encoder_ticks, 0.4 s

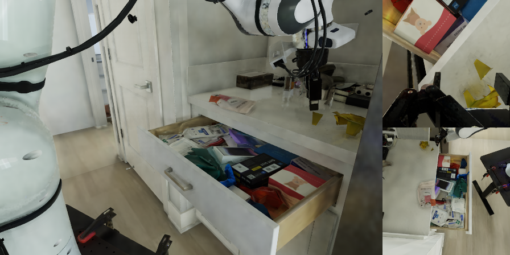R joints -20 16 -12 -103 5 137 44, 610 -360 123, 27 -14 -95, 95 20 24, 70. Camera -122 -368 316, 81 45 -38, 48 -88 -3
1823,2233,1913,872,2109,3612,2544,70

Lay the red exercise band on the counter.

1817,2122,1935,708,2097,3661,2351,70
